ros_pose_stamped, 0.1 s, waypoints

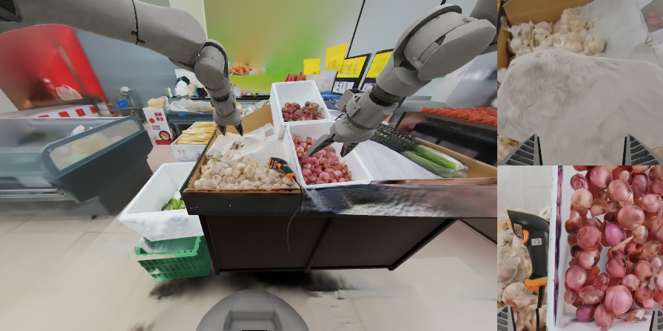R 505 -264 233, 51 2 -86, 3 -100 0, 119. L 688 96 249, 66 -5 -75, -10 -99 -2, 74. Base. Camera 46 24 474, 84 0 -54, 0 -100 0
right_pose: {position: {x: 0.5045, y: -0.2641, z: 0.2331}, orientation: {x: -0.964, y: -0.016, z: -0.265, w: 0.005}}
right_gripper: {position: 0.1188}
left_pose: {position: {x: 0.6881, y: 0.0963, z: 0.2491}, orientation: {x: 0.935, y: -0.050, z: 0.352, w: 0.008}}
left_gripper: {position: 0.0745}
base: {forward: 0.0000, left: 0.0000, turn_left: 0.000}

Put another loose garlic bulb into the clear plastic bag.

right_pose: {position: {x: 0.5051, y: -0.2644, z: 0.2322}, orientation: {x: -0.964, y: -0.020, z: -0.264, w: -0.001}}
left_pose: {position: {x: 0.6908, y: 0.1271, z: 0.2035}, orientation: {x: 0.946, y: -0.096, z: 0.310, w: 0.010}}
left_gripper: {position: 0.0767}
base: {forward: -0.0001, left: 0.0001, turn_left: 0.000}
